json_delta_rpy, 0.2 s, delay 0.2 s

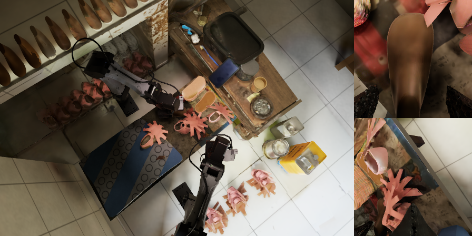R 232 -155 162, 35 32 -88, -51 -72 -47, 0. L 170 124 64, 23 -15 -96, -54 -84 1, 73. Camera 16 -180 1311, 13 19 -97, 84 -54 0

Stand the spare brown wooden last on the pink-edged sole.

{"left": {"position": {"x": 0.4, "y": -0.4, "z": -3.9}, "grip": 0.77}}
